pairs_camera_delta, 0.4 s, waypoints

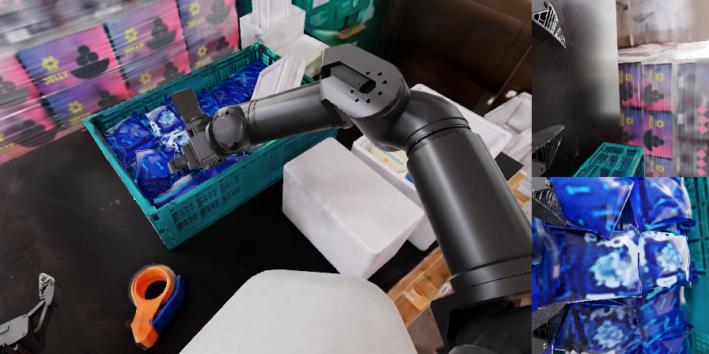R -185 -44 905, -29 9 95, 87 -39 31, 92. L -486 208 661, -48 -50 72, 87 -39 31, 92. Camera 804, 0 -61 -79

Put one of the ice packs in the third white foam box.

R: position x=-4 y=+1 z=+13 rotation rx=+0.4 ry=+0.0 rz=-0.6 grip=-40
